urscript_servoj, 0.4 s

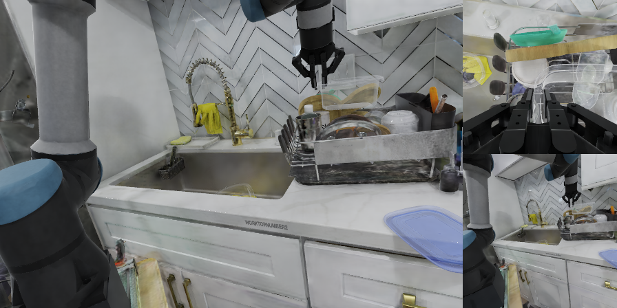R joints -192 -72 89 -119 -68 -58, 685 82 257, 27 32 -91, 75 -67 -1, 13. Camera 190 -485 320, 32 90 -30, 90 -39 -18
servoj([-3.3561, -1.2622, 1.5541, -2.0808, -1.1890, -1.0117])
rq_move(215)

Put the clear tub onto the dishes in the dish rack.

servoj([-3.3251, -1.2325, 1.5457, -2.1467, -1.2192, -0.9710])
rq_move(255)
